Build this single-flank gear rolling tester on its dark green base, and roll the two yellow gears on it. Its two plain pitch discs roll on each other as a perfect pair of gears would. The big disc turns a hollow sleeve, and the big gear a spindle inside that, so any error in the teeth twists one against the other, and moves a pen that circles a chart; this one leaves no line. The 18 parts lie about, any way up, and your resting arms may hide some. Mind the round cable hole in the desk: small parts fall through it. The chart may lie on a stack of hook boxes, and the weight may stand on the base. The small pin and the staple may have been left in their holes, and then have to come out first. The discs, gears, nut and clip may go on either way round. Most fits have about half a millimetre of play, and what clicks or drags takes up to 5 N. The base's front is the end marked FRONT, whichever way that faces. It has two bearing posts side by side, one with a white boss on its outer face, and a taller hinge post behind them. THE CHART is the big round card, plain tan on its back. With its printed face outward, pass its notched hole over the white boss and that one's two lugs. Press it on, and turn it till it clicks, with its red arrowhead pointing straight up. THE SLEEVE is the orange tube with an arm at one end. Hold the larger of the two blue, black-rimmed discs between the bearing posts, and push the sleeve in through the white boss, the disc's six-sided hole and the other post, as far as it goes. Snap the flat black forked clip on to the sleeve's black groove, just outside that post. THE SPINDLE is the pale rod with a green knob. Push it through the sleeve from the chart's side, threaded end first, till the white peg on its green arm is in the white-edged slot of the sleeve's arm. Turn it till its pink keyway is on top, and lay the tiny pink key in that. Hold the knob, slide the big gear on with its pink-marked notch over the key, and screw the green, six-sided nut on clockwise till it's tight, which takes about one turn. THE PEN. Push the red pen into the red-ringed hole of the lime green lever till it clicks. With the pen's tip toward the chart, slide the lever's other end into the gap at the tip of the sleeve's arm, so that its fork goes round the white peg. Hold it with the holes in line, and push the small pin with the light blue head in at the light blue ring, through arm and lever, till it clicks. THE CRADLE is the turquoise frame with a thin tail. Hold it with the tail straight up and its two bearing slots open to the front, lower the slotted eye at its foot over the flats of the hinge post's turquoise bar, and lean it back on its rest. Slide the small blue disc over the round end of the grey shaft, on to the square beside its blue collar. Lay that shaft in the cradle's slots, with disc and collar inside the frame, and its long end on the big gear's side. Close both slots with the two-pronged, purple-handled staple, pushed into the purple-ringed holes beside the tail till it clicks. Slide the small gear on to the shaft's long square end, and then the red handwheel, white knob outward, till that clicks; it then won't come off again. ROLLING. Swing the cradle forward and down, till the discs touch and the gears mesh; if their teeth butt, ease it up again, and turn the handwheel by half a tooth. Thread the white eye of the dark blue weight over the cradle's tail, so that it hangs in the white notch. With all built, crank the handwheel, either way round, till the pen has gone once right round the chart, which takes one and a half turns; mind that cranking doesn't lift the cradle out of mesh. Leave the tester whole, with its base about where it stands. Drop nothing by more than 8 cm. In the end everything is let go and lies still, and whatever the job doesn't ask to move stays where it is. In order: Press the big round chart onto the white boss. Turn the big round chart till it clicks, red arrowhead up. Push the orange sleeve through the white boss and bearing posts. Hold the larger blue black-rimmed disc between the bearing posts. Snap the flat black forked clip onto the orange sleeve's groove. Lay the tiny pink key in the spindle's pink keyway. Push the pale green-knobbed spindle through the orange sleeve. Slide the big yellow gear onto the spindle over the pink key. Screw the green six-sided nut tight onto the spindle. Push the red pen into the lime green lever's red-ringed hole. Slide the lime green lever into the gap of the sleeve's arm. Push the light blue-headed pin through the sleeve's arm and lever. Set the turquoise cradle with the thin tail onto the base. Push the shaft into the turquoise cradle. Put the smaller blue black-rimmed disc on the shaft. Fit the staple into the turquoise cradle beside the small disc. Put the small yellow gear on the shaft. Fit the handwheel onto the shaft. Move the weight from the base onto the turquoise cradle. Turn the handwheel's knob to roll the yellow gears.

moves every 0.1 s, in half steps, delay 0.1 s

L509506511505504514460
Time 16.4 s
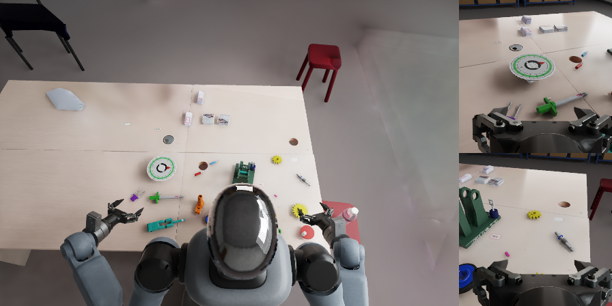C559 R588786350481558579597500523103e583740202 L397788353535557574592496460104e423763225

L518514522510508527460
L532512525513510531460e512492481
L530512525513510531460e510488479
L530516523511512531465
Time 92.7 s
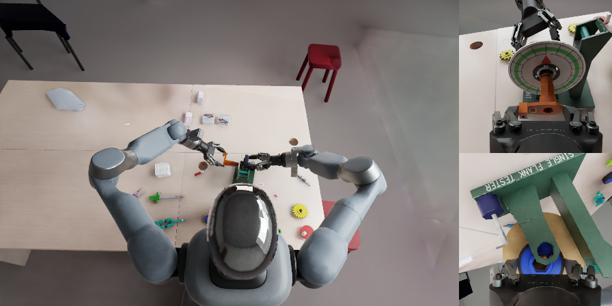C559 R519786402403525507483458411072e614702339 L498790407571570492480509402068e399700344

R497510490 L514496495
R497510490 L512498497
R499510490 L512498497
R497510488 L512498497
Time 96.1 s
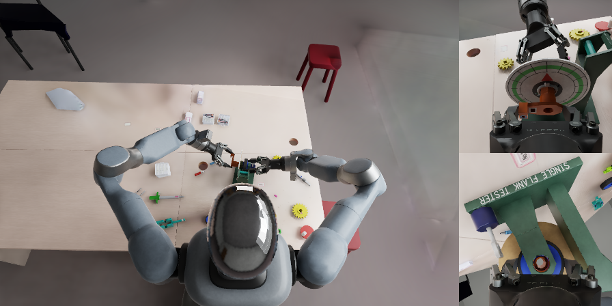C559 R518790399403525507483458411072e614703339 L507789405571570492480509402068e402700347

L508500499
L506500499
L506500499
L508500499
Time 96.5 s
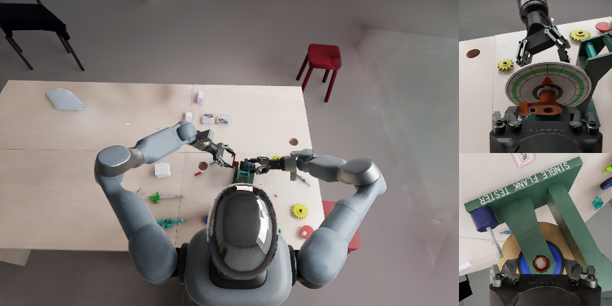C559 R518790399403525507483458411072e614703339 L509789405571570492480509402068e402700347

L506500499
L506500499
L506500499
L504500498
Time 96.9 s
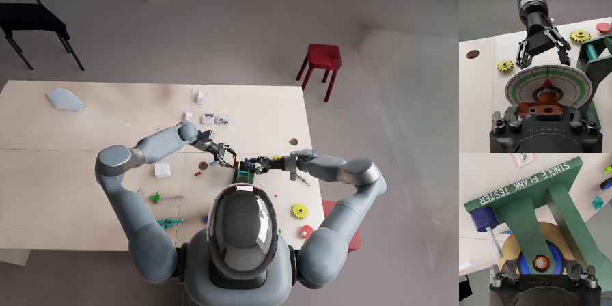C559 R518790399403525507483458411072e614703339 L510789405571570492480509402068e403700347

hold
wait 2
L508500499
L514500497
L514500497
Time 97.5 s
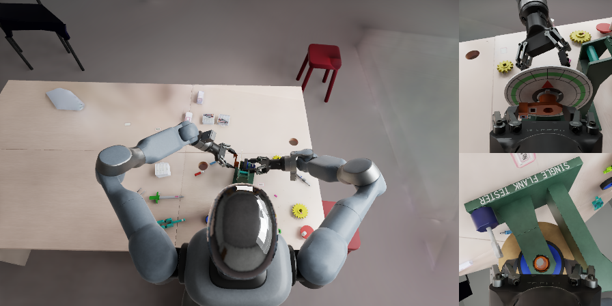C559 R518790399403525507483458411072e614703339 L511789404571570492480509402068e403700348

L510500497
L510500497
L510500497
L512500497
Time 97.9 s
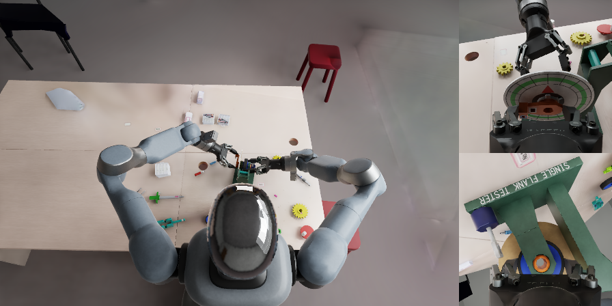C559 R518790399403525507483458411072e614703339 L513789404571570492480509402068e404700348

L512500497
L508500499
hold
hold
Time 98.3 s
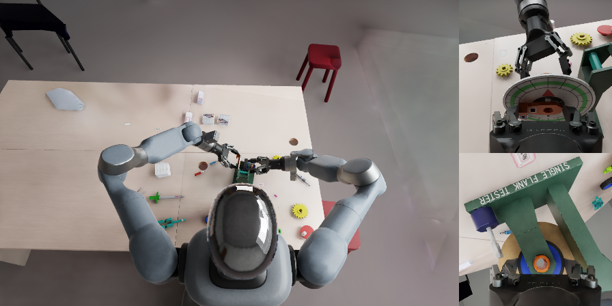C559 R518790399403525507483458411072e614703339 L515789404571570492480509402068e405700349

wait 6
R500500500500500500514 L502500498500500500514
R500500500500500500509 L502500498500500500509
R500500500500500500507 L504500498500500500507
hold
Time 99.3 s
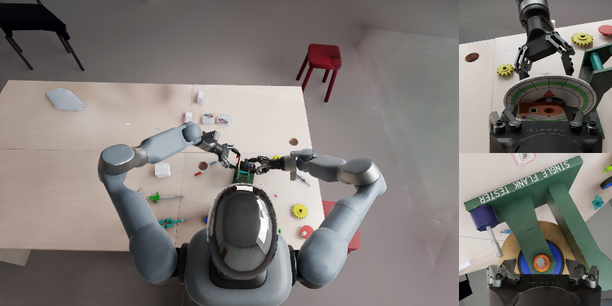C559 R518789399403525507483458411079e614703339 L515789404571570492481509402075e405700349

hold
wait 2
R526496496 L480480500
R553488495 L459460504
R561494488503498494473 L438458514
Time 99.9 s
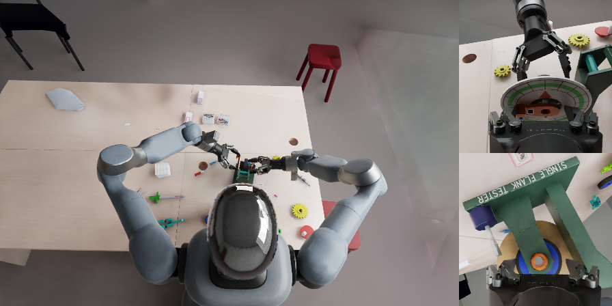C559 R520788398403524506484457411080e615703338 L513787403571570491480508402076e403699348

R554502477507492489473 L428468515
R538502475507492489481 L439478512
R523506470507490489495 L437488512e468508475
R512512459509486487500 L426494513e466514473
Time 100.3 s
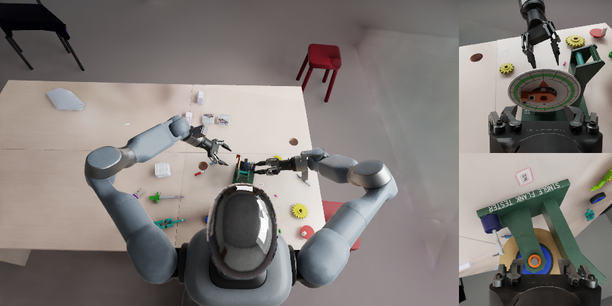C559 R530788395404529504485462409054e619699334 L503780404571569491480508402076e398696344

R508514455509486485500e516480481 L418494518
R507508472505492490500e516490483 L448498515
R499504470505492492500 L448496515
R496512457509488487500 L433494512
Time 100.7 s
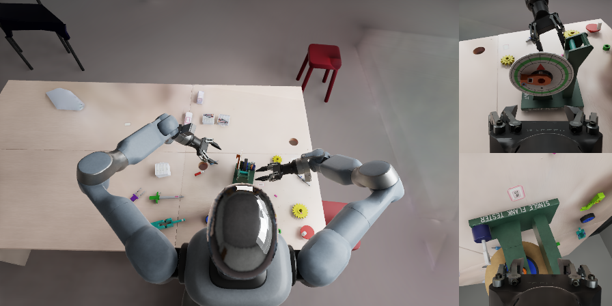C559 R532791386408539497490469406054e622695332 L491779405571570491479508403076e392697339

R495514445509486485500 L414494520
R497506466505492492500 L444498517
R492506459507490493500 L477502510e493510491
R491518443509486485500 L492502503e494510495
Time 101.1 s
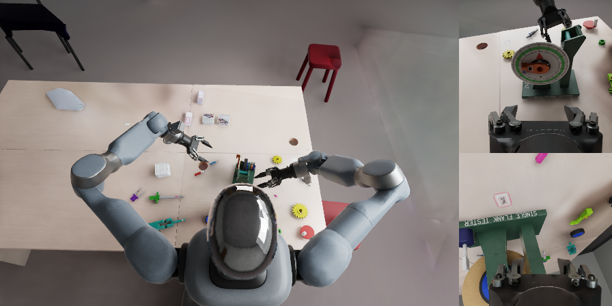C559 R531793378412547492496475403054e623691330 L480777407571570492480509402076e389697336

R486514434507484487500e514484483 L492502503
R484512434509484487500e514486481 L490502503
R482514434511486485500 L490502503
R480512434507486485500 L492502503
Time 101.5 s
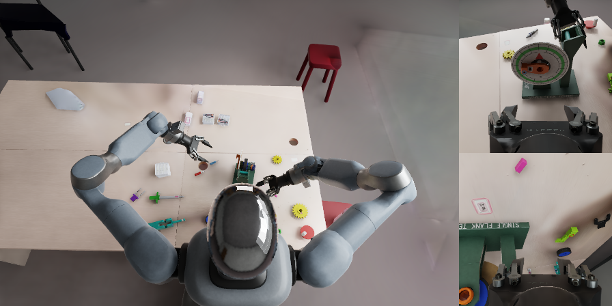C559 R529797366419557486504483402054e625687327 L480777407571570492480509402076e389698336

R484514432507484485500 L496502502
R486516430510482483500
R486512438509484487500
R486512436509484485500e503490494
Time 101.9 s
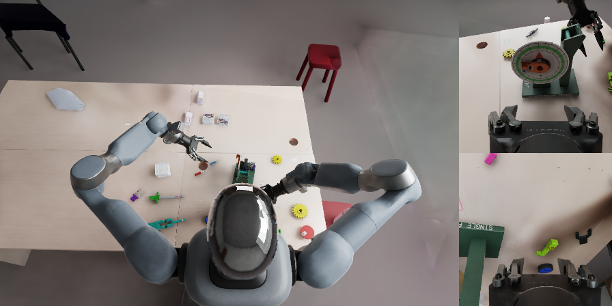C559 R526800353428567482514488402054e625682326 L479777407571570492480509402076e389698335

R488518431512482481500e500490496
R485508444509486487500
R487506451507486489500
R492512453509486485500
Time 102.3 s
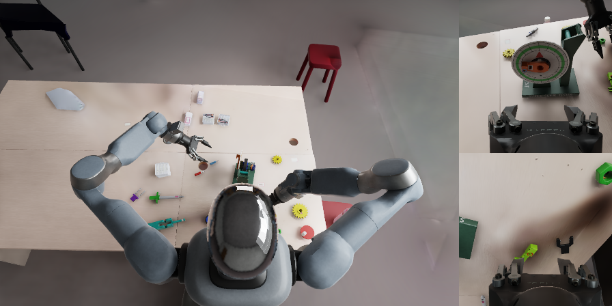C559 R524803341439577480523493403054e624680326 L479777407571570492480509402076e389698335

R490508453509486487500
R493504467505490492500
R494504475505492494500
R498506480507494493500
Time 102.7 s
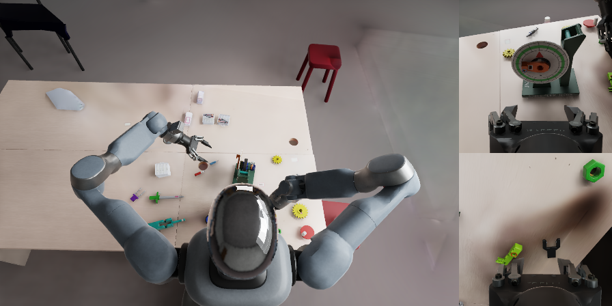C559 R523805334447582480530496405054e621677329 L479777407571570492480509402076e389698335

R496504476505492492500
R496504480505494494500
R497504488504496496500
R497502488502496496500
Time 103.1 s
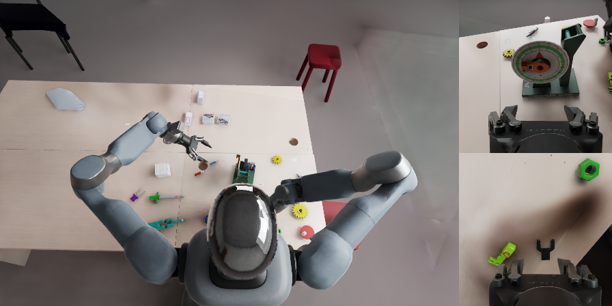C559 R522806330451585481534498406054e619676331 L479777407571570492480509402076e389698335

R499504490503494494500
R497502490504494496500
R497502492504496496500e500504502
R498500496
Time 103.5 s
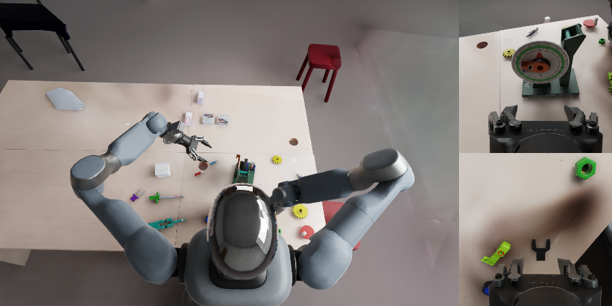C559 R522807328455587481537499407054e618676332 L479777407571570492480509402076e389698335

R496500498
hold
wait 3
R500518500
R500532500
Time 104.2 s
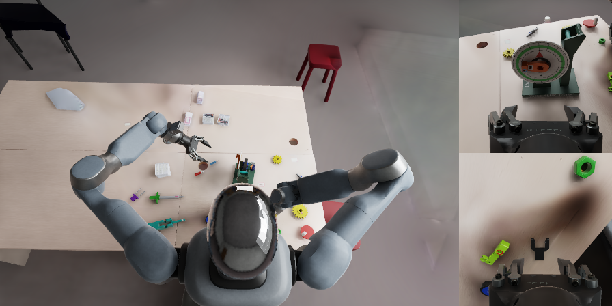C559 R521807327455587481538499407054e618677333 L479777407571570492480509402076e389698335

R500536500500498500500
R498528502
R498522502
R496518502
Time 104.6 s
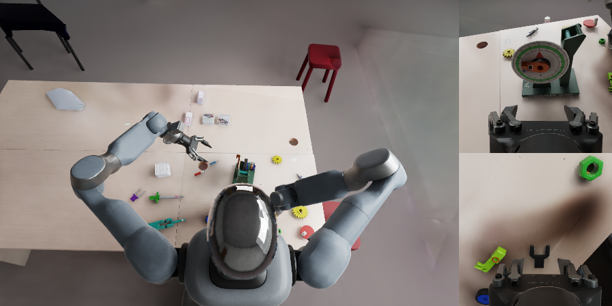C559 R521813326455587480539499408054e616681336 L479777407571570492480509402076e389698335

R496514502
R496512502
R496514502
R494514501
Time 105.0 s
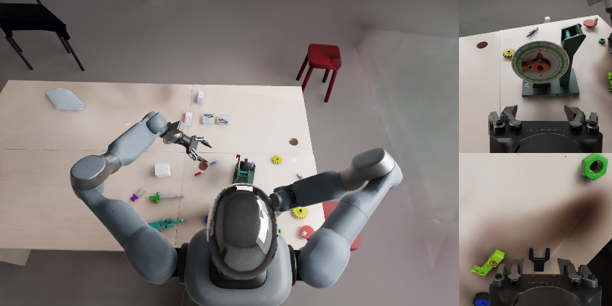C559 R520816326455587480539499408054e615683337 L479777407571570492480509402076e389698335

R496510502
R500506504502500500460
R502504504502500500460
R502502504500500500460
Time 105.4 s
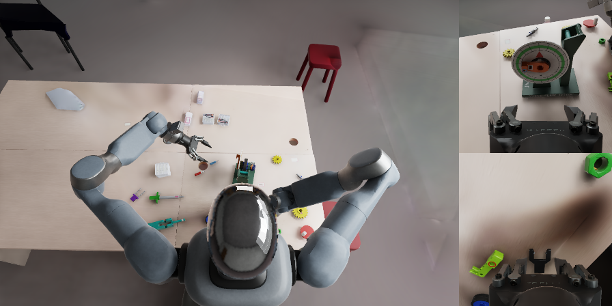C559 R519817326455587480539499408039e614684339 L479777407571570492480509402076e389698335

R500502502500500500467
R502502502500500500467
R502502502500500500467
hold
hold
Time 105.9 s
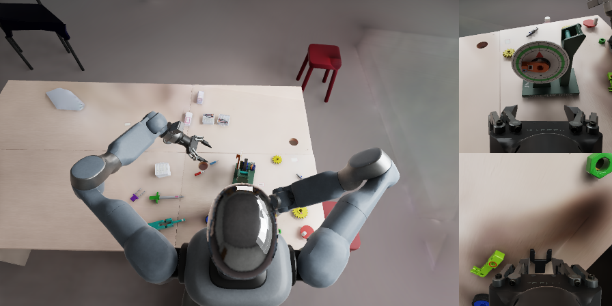C559 R519817326455587481539500408035e614684339 L479777407571570492480509402076e389698335

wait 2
R502468502500502500490
R504436504498504502490
R514434517489512511490
R527450531482522518490
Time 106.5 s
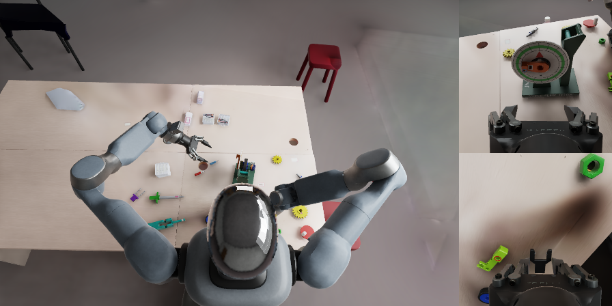C559 R520810327453586480537498407035e617681334 L479777407571570492480509402076e389698335

R540468544478528516490
R538472546478528518490
R538474550480528518490
R540476548480528518490
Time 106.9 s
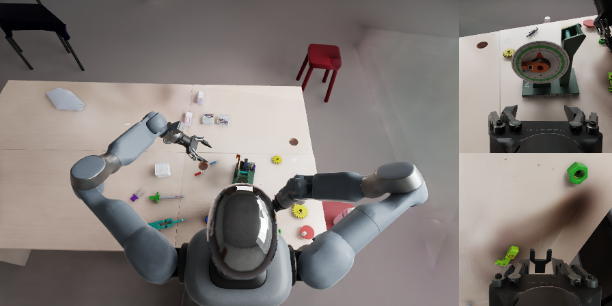C559 R527803334438575476520486403035e627680322 L479777407571570492480509402076e389698335

R536476548480526518490
R534480547478526518490
R532480547478526518490e519528474
R530480547480526518490e518530476
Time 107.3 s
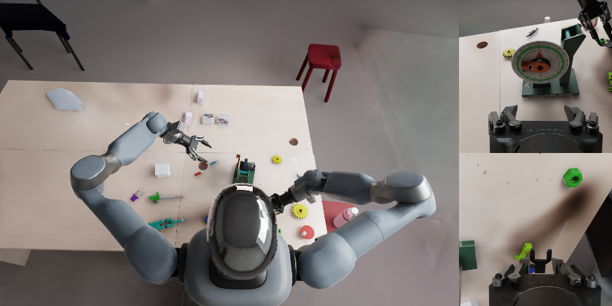C559 R533798342426564478506474404035e632683316 L479777407571570492480509402076e389698335

R524480548480528518490
R522482546478528518490
R520482546478526518490
R518484548480526518490
